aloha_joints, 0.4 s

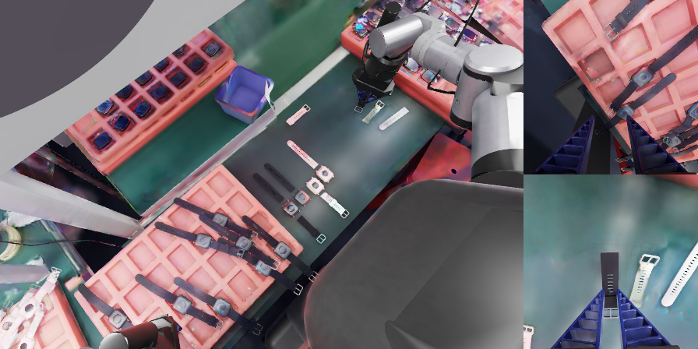R joints -42 -72 52 -45 -93 63 -36, 332 -586 42, 4 -12 -99, -96 -28 0, 18. L joints -16 66 -12 -144 73 105 -32, 207 249 167, 0 0 -100, 87 -49 -1, 44. Camera 176 39 862, 24 -23 -94, -70 -71 0
[-0.281, 1.149, -0.213, -2.505, 1.269, 1.836, -0.560, 0.42, -0.737, -1.252, 0.900, -0.780, -1.618, 1.095, -0.634, 0.18]

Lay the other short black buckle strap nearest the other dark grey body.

[-0.281, 1.149, -0.213, -2.505, 1.269, 1.836, -0.560, 0.42, -0.644, -1.366, 0.911, -1.099, -1.597, 1.040, -0.536, 0.00]
